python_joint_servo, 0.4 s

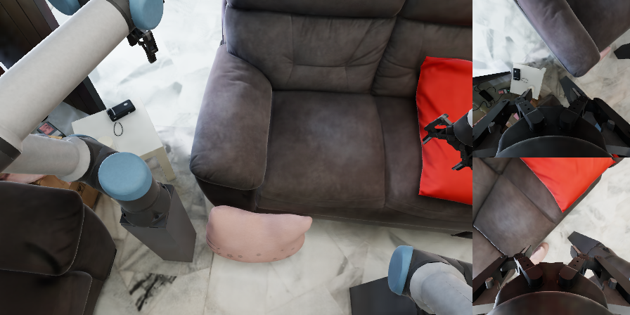R joints -191 -120 125 -98 -89 38, 292 -309 821, 6 1 -100, -60 -80 -5, 85. L joints -203 -116 115 -90 -89 18, 326 528 915, 1 1 -100, -49 -87 -1, 85. Camera -225 84 1492, 46 15 -88, 29 -96 -1
right.servo_j([-3.334, -2.096, 2.176, -1.718, -1.560, 0.656])
right.gripper.move(0.085)
left.servo_j([-3.541, -2.030, 2.013, -1.565, -1.559, 0.320])
left.gripper.move(0.085)

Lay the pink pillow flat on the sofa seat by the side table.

right.servo_j([-2.848, -1.965, 2.377, -2.120, -1.588, 1.364])
